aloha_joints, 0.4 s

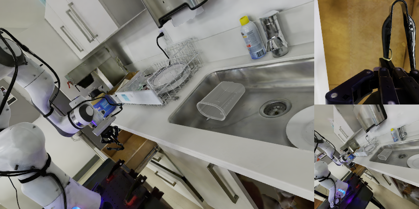R joints 47 28 2 -142 -7 171 -35, 289 356 -20, 1 0 -100, -100 1 -1, 6. Camera 164 -696 443, 38 84 -38, 63 -54 -55
[0.826, 0.487, 0.037, -2.486, -0.130, 2.989, -0.604, 0.07]

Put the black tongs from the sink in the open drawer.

[0.870, 0.756, 0.007, -2.316, -0.130, 3.091, -0.582, 0.00]
